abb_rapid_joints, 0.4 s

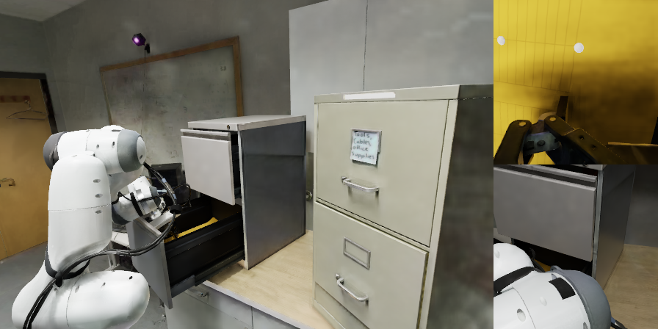R joints 34 16 5 -125 -26 138 -18, 460 317 151, 17 -20 -96, -95 22 -21, 83. Camera -184 -539 760, 81 53 -24, 54 -84 -5
MoveAbsJ [34.1,15.8,5.1,-125.0,-25.7,138.4,-17.6], vmax, fine, tool0;
g_MoveTo 83.2;

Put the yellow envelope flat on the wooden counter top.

MoveAbsJ [33.6,17.0,4.2,-124.4,-26.1,140.3,-18.1], vmax, fine, tool0;
